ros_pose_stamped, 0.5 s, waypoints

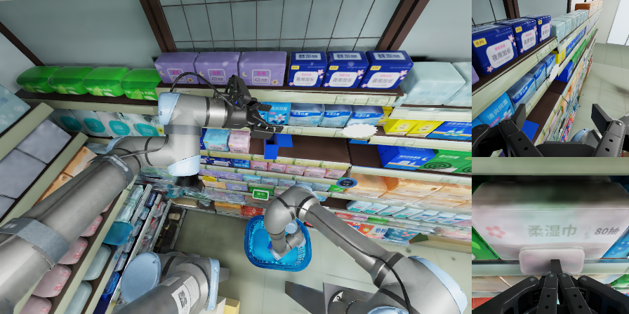R 548 -157 -501, 76 0 -65, 0 -100 0, 0. L 461 -9 382, 39 -83 -41, -91 -42 0, 87. Camera 68 1 765, 53 18 -83, 19 -98 -10
right_pose: {position: {x: 0.5481, y: -0.1573, z: -0.5007}, orientation: {x: 0.907, y: -0.001, z: 0.421, w: 0.001}}
right_gripper: {position: 0.0000}
left_pose: {position: {x: 0.4611, y: -0.0093, z: 0.3818}, orientation: {x: 0.708, y: -0.451, z: 0.459, w: 0.292}}
left_gripper: {position: 0.0875}

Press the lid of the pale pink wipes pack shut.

right_pose: {position: {x: 0.5567, y: -0.1577, z: -0.5195}, orientation: {x: 0.905, y: -0.001, z: 0.425, w: -0.001}}
right_gripper: {position: 0.0001}
left_pose: {position: {x: 0.4611, y: -0.0093, z: 0.3816}, orientation: {x: 0.707, y: -0.450, z: 0.460, w: 0.293}}
left_gripper: {position: 0.0876}
